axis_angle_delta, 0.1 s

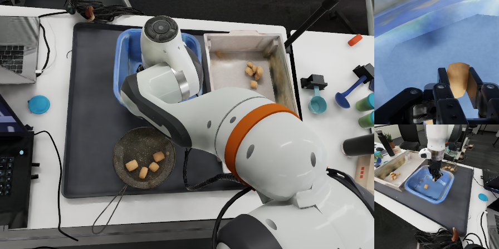R 619 168 73, 3 -1 -100, 40 92 0, 22. Camera 299 200 855, 23 -16 -96, -3 -99 16

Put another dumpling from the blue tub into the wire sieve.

position: -3.9 0.6 7.4; rotation: 0.03 0.23 0.97 8.0; gripper: 2.1
